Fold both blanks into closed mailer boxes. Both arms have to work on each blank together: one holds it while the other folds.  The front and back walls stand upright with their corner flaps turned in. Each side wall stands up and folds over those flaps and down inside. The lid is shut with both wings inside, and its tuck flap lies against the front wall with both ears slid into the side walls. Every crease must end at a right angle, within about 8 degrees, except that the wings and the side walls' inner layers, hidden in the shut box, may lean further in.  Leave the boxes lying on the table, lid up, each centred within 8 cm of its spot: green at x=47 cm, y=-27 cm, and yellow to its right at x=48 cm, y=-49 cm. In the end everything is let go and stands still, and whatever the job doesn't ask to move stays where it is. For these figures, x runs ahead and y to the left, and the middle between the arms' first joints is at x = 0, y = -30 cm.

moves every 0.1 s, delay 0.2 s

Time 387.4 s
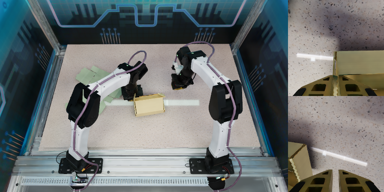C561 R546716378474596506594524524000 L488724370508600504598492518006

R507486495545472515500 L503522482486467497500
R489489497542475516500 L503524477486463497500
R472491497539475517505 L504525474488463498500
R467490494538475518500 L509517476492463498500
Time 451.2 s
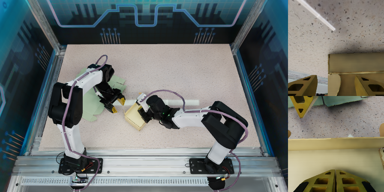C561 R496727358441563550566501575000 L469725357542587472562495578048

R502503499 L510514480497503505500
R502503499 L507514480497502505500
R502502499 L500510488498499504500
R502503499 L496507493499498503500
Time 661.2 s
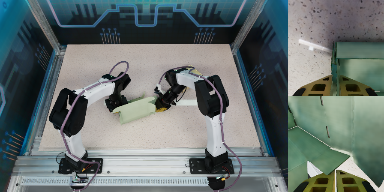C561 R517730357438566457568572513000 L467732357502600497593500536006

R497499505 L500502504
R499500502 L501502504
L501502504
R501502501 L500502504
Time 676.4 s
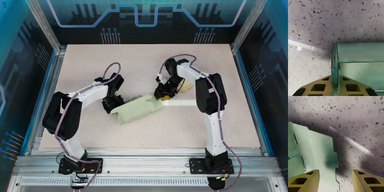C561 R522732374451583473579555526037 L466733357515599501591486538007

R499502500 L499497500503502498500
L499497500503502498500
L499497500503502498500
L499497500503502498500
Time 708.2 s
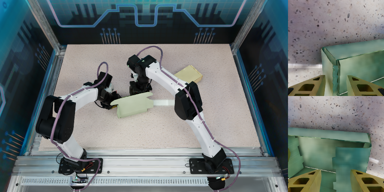C561 R493723373478597489594524524033 L466733367538590519587458527025

R506484507505500500500
R504485506505500500500
R504486506505500500500
R504486505505500500500
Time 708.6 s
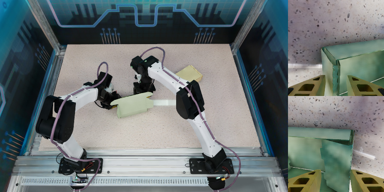C561 R497725374481597488595521523033 L466733367538590519587458527025

R503487505504500500500
R502492503
R502498502
R502501501
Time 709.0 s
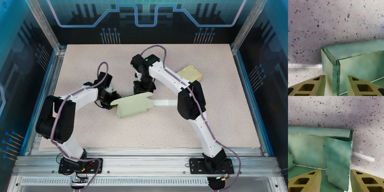C561 R498721375480598491595521524033 L466733367538590519587458527025

hold
hold
hold
hold
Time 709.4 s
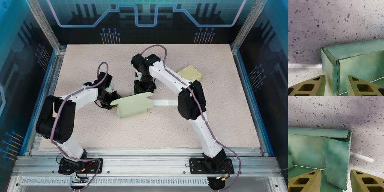C561 R498721375481598492595521524033 L466733367538590519587458527025

hold
R503504499502500490500
R507508499505501481500
R504510499504501483500
R501520493499501487500
R502531491496501490500
R503535494496502491500
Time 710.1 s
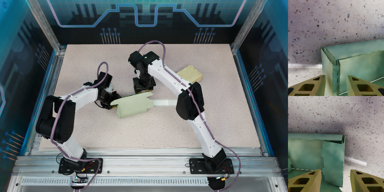C561 R498717377489599500596510527033 L466733367538590519587458527025

R501535495497502492500
R500538494496502493500
R499540493496502493500
R497540494497502494500
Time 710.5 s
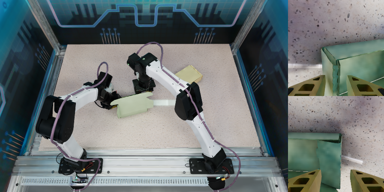C561 R500720377493600500596506526033 L466733367538590519587458527025

R496535494497502495500
R496531495497502496500
R496531495498502495495
R496533495498502494495
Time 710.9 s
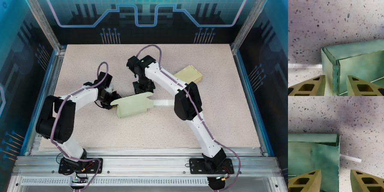C561 R500723377495600499596505526033 L466733367538590519587458527025

R497534494497501494490
R499534494497501495491
R501532495497501495490
R502529496497501496492
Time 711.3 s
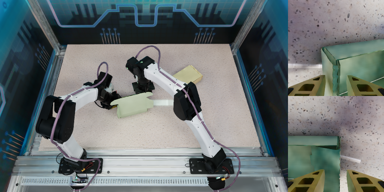C561 R499725377497600500597503526021 L466733367538590519587458527025

R502524497498502497491
R503524497498502497493
R503522497498501497495
R502521496498501496495
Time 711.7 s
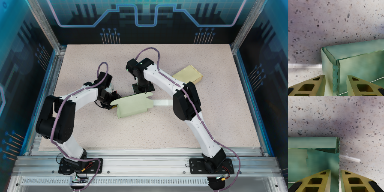C561 R500727376497600499597503526008 L466733367538590519587458527025

R502521496498501496495
R502521496498501496495
R502521496498501496495
R503521496497501496505
R503521496497501496500
R503521496497501496500
R502521496498501496500
R502521496498501496500
R503521496498501496500
R504521496497501496500
R504521496497501496500
R503521496497501496500
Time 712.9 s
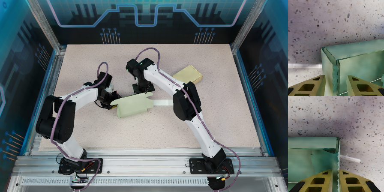C561 R500727376497600499597503526006 L466733367538590519587458527025

R502521496497501496500
R502521496497501496500
R502521496497501496500
R500500500500500500500
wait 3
R501497499499500499514
R502494498499500499507
R502492496497501498520
R502492494496501496515
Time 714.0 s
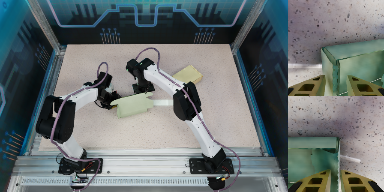C561 R500727376497600499597503526013 L466733367538590519587458527025

R500496495496501497519
R499508493496501496510
R501515491495501495505
R501516493495501496500
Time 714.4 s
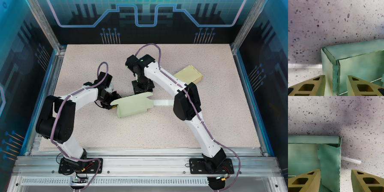C561 R499721377496600501596504526040 L466733367538590519587458527025

R501516494496501496500
R500518495497501497500
R501521495497501497500
R502524495496501497500
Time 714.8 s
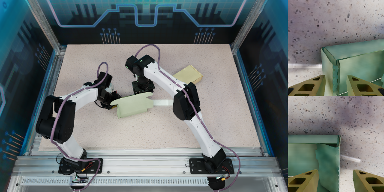C561 R499723377497600500597503526040 L466733367538590519587458527025

R500520496497501497500
R498515498
R496517498499501499495
R496520499499501499495
